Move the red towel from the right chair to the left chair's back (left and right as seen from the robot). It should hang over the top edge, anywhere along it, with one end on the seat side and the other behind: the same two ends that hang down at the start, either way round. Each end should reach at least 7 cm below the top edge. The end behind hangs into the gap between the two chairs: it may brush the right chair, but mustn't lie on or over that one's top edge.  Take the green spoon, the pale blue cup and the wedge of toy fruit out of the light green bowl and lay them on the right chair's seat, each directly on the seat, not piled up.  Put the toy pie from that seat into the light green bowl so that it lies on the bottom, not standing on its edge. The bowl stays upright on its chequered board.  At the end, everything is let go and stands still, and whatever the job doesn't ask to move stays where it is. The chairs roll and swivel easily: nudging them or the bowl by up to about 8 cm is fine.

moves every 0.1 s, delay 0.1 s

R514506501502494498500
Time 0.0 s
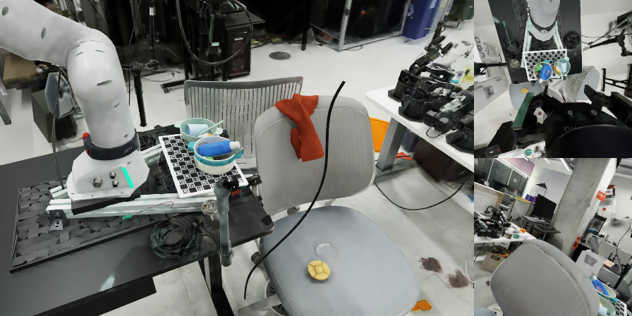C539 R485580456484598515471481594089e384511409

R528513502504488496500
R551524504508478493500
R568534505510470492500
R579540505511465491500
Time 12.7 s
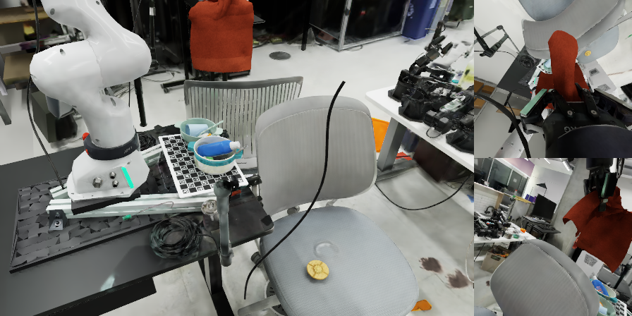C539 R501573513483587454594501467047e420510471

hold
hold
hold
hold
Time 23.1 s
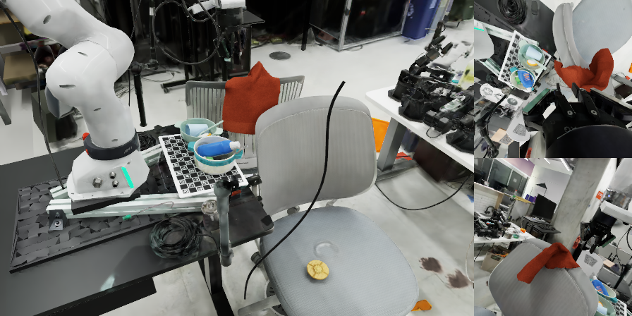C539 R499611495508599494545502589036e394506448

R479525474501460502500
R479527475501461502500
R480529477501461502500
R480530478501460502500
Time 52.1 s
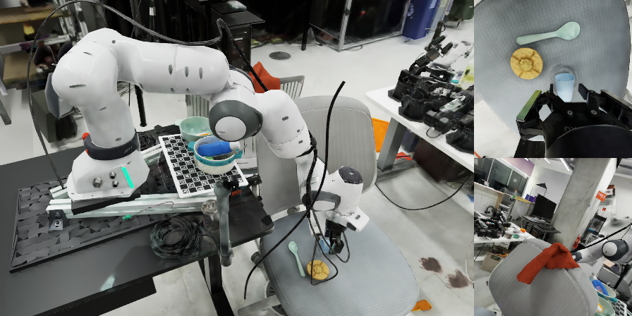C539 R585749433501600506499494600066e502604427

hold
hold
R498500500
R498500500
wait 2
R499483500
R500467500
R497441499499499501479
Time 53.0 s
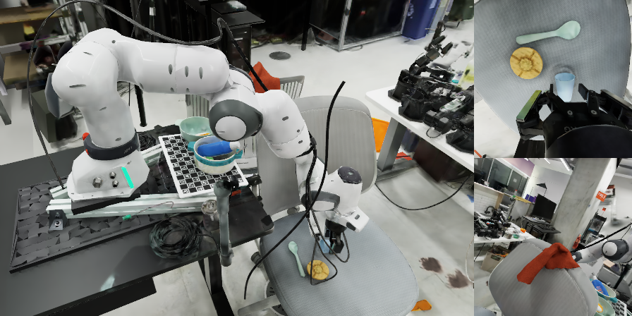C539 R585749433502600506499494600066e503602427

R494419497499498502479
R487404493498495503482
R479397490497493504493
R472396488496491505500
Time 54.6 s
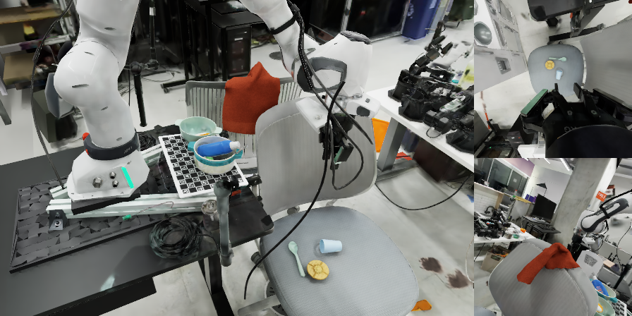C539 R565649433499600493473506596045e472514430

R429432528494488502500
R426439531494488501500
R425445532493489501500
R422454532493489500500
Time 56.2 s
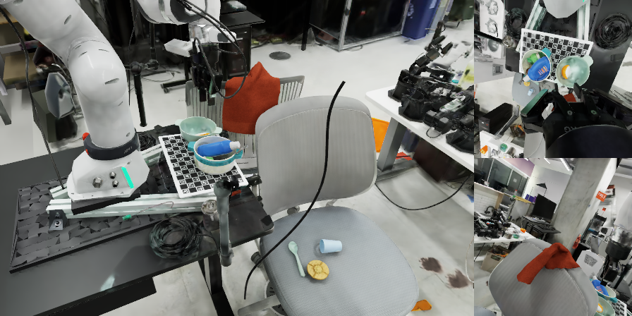C539 R479631476500597477441518578045e407500426

R491493507
R500492504
R502491503
R502491503
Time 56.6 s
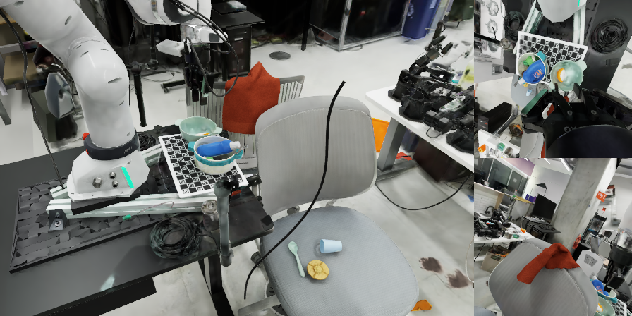C539 R475632478500597476440519577045e406500425

R502491503
R503491504
R503493504
R503496502
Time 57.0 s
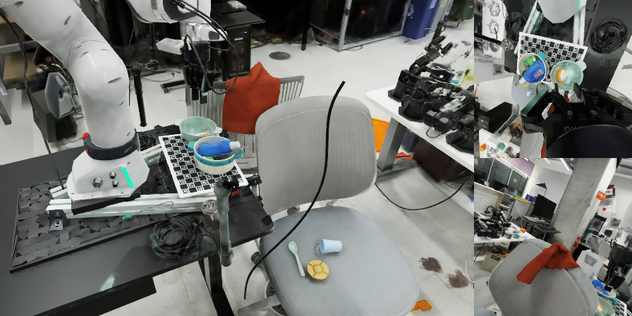C539 R475630479501597475439520577045e405500425

R502498500
R502500499
R502501499
hold
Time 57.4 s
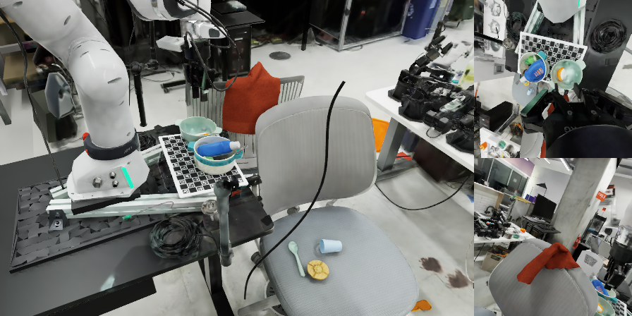C539 R475629479501597475439520577045e405500425

hold
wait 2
R500516497500500499500
R500532493500502499500
R501549490500503499500
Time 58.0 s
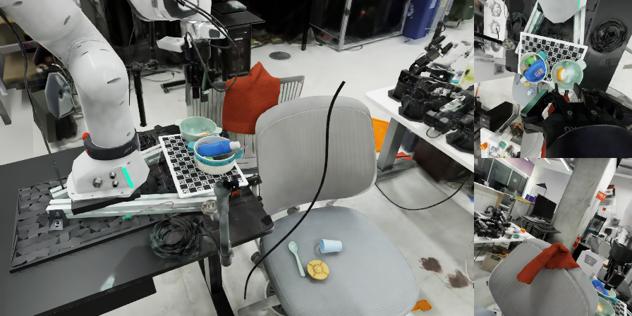C539 R475630479501597475440521577045e406500426

R501562487500504499500
R500563488500504500500
R498560490500504500500
R497550494500503501500
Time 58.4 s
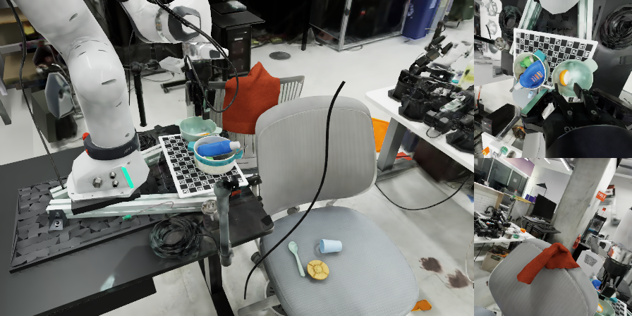C539 R476647474502596473443523579045e418499434

R496542496
R496536498
R497533498
R497524501
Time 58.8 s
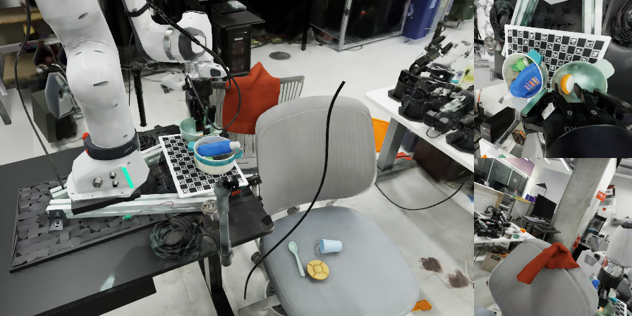C539 R476657471502596472444524579045e430499440

R497516504
R498509505503501501460
R499505505502500500460
R499503504502500499460
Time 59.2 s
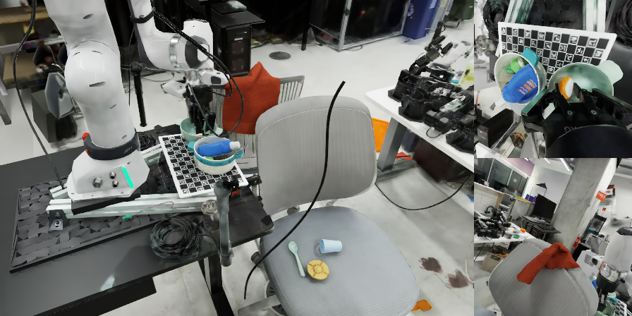C539 R476661471500596473445523580035e438500442

R499503503502500499465
R498503502502500500465
R498503501501500500465
R497503500
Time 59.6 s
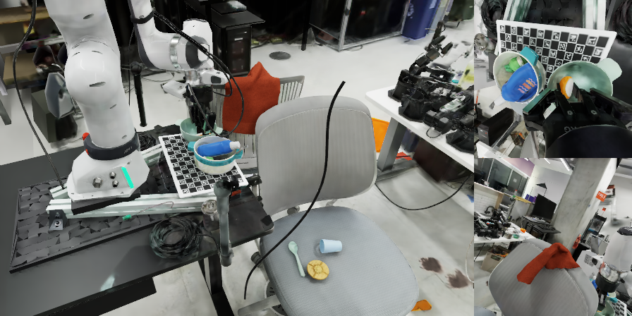C539 R476661471501596473445523580035e438500442

R497503500
R497503500
R497502500
R497491503
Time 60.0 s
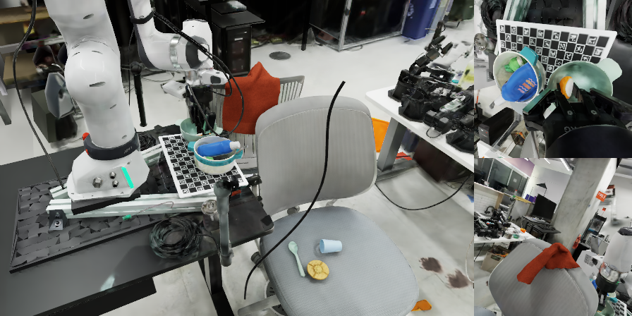C539 R476661472502596473445523580035e438500442

R497480506
R497468509
R499458509
R502448508499497498490
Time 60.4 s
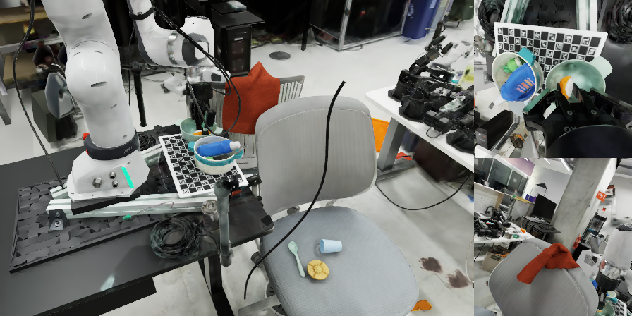C539 R475658474499597475446520582035e433499441

R503443507499497498490
R506436506499497499490
R507431506
R506437506
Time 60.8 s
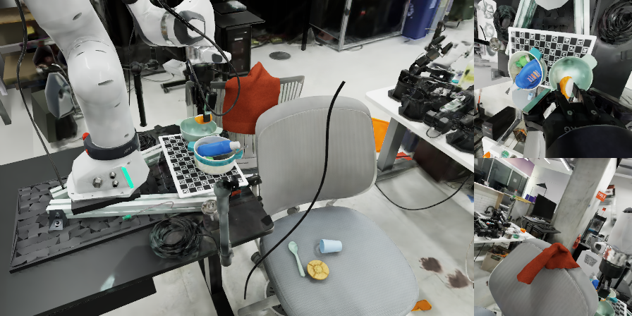C539 R478642477501596473446523581035e417499435

R503445506
R498463504
R494478502501499503490
R491489501501499503490
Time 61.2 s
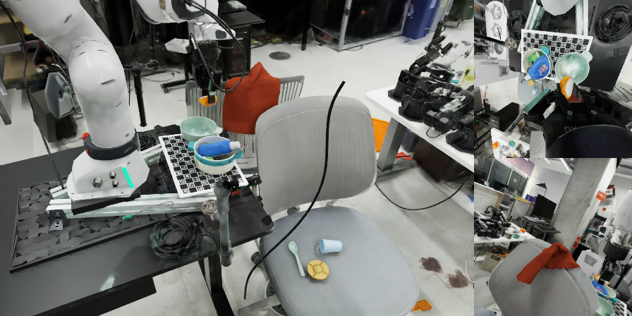C539 R482630478503596473446524581035e408499430

R490494501501499504490
R490495501501498504490
R490495501501498504490
R492494502501499503490
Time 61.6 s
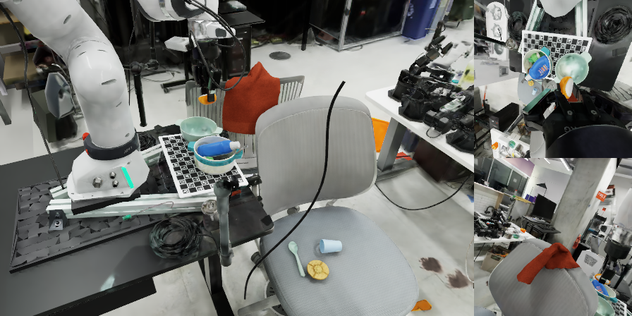C539 R481629478502596474446523581035e407500429

R495495501
R498496501
hold
hold
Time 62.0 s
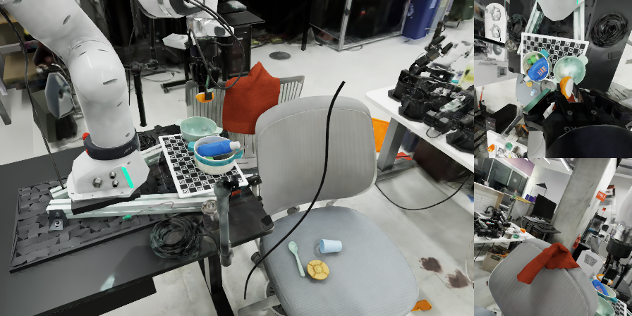C539 R479628479500597474445522580035e406500428

hold
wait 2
R513498492500502499490
R527495484500503499490
R549490471500506499490
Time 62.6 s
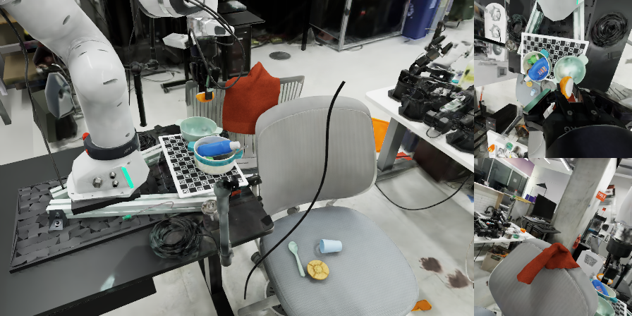C539 R480627478500597475445521581035e406500427

R568486461499508498490
R579486454499510498490
R582488452499510498490
R582494451498510499490
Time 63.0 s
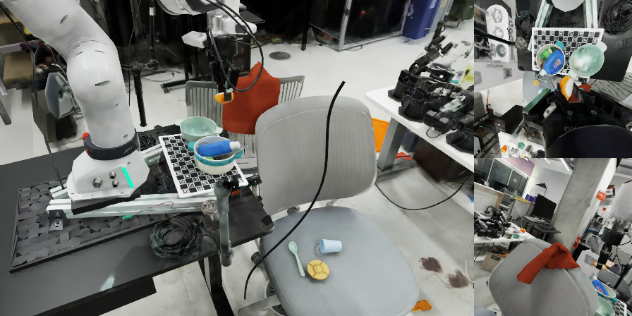C539 R497622467500597476453521586035e410499429

R581500450498510499490
R580508448498510499490
R579515446499511499490
R576523443499511499490
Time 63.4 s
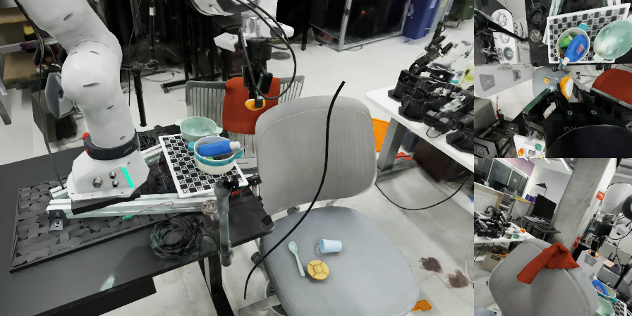C539 R519619451499597476464522591035e423498431

R574529441499510498490
R570536439499510498490
R567541438499509498490
R563546437500509498490
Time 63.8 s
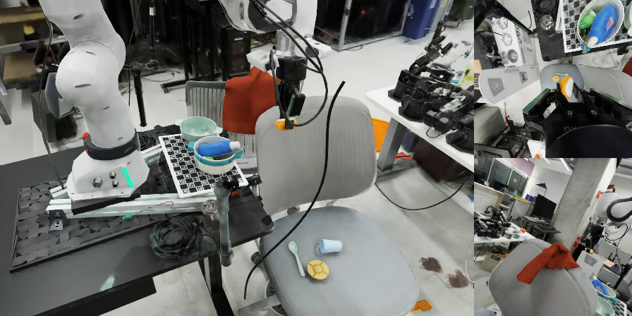C539 R540626429497597476478523595035e443500430

R561549437500509498490
R559553437499509498490
R557555437499509498490
R555562440499509498490
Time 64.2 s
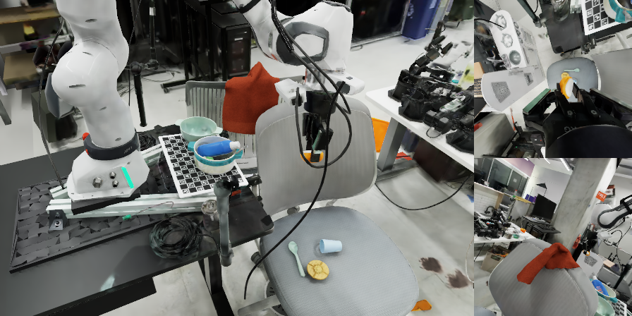C539 R553637412495597477488522597035e459506426

R553567442499509497490
R549576448499510497490
R544583454499510497490
R538591463500512497490
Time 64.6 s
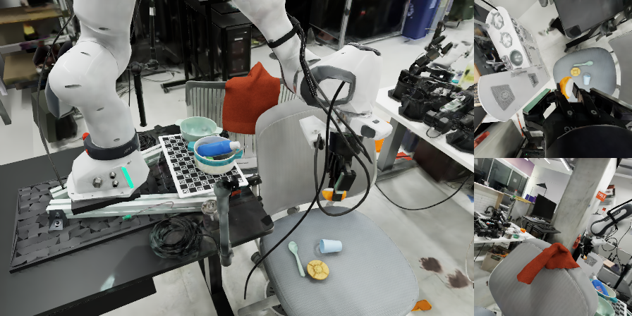C539 R565653394494597477499523597035e477518421

R534597471500512497490
R528601480501513496490
R523603486500513496490
R518605491500513496490
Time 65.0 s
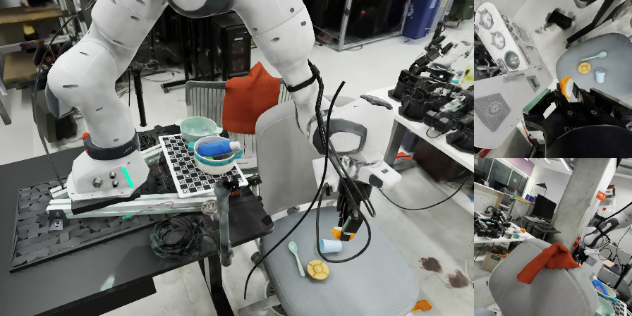C539 R572681384493597478511523597035e493539417

R515605493500512496490
R514605495500512496490
R513605495500512496490
R512604496500511496490
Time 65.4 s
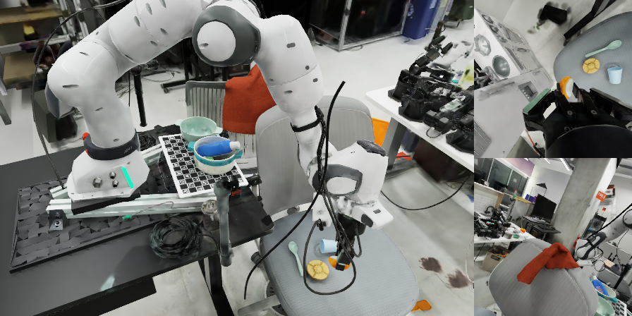C539 R573706383491597478521523595035e501558415

R512603496500509495490
R511592497500506496490
R509581498500504496490
R508565498500503496490
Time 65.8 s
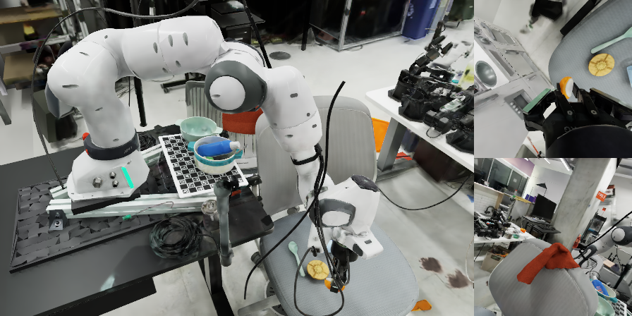C539 R574731382491597479527523593035e504582414

R507552499500503497490
R506543499501503497490
R503539499501503498490
R501530500501503499490
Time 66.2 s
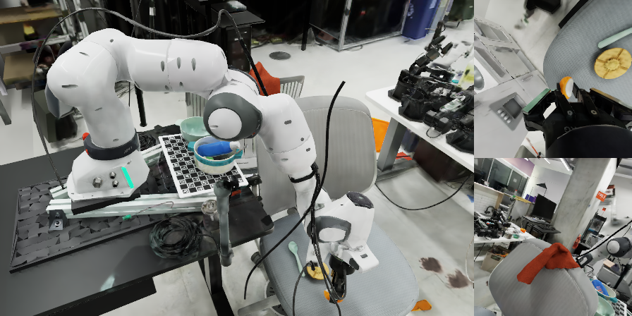C539 R576744381493597479528523593035e502597414

R499523501
R498517502501502499526
R496513502501502499526
R495511502501503500526
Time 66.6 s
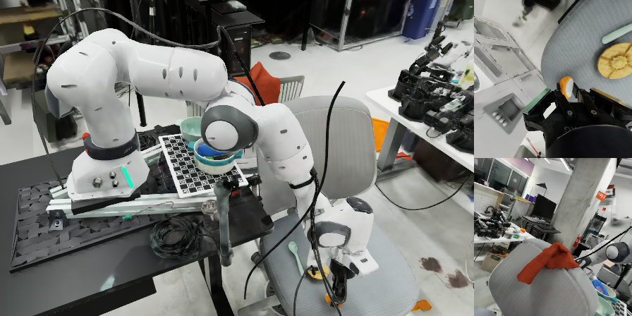C539 R578748381494597478529523593039e501604414

R494510502501503500517
R496507502501502500507
R498504502
hold
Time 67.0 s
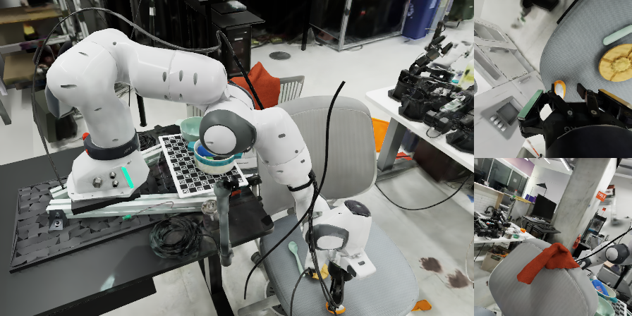C539 R576751381493598479530522593060e500606413

hold
hold
hold
hold
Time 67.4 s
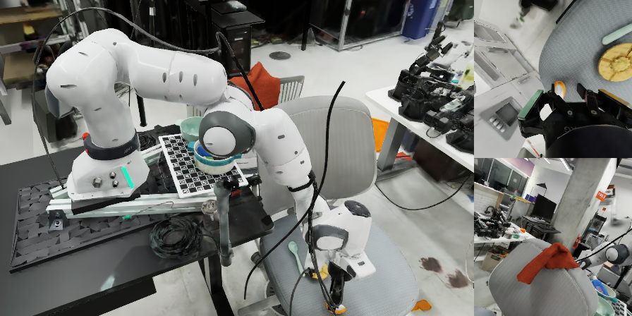C539 R576751382493598479530522593060e500605413

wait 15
R499485500
R499471500
R500455502
R499443506
R495445519503493499529
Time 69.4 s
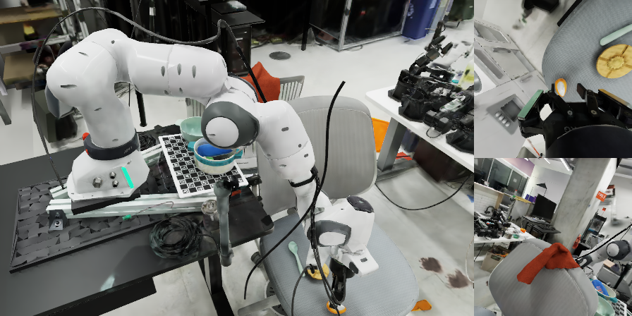C539 R577744381493598479530522593060e502598413

R490452530506485499529
R485466546510476500526
R482478556513470500516
R482486558515468499506
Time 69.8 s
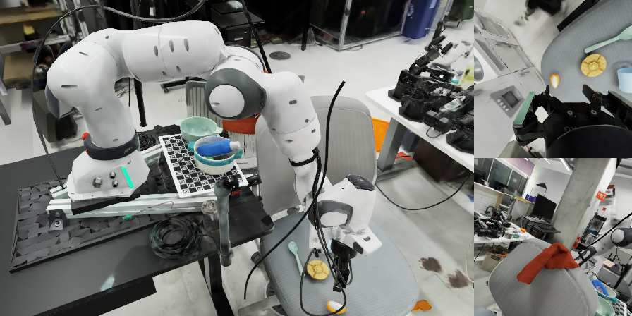C539 R576731390495599483516517597086e504581414

R485489555515468498500
R489491542512473498500
R493492531510478498500
R498494516506486497500
